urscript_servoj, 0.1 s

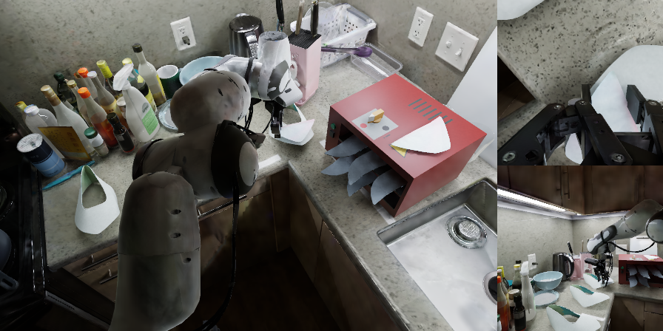R joints 2 57 -19 -63 18 117 79, 754 -132 60, -2 0 -100, 100 -9 -2, 40. Camera -11 -174 862, 60 13 -79, 8 -99 -10
servoj([0.0358, 0.9935, -0.3357, -1.1070, 0.3130, 2.0403, 1.3835])
rq_move(139)

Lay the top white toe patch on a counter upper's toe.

servoj([0.0331, 0.9973, -0.3340, -1.1014, 0.3192, 2.0578, 1.3893])
rq_move(63)
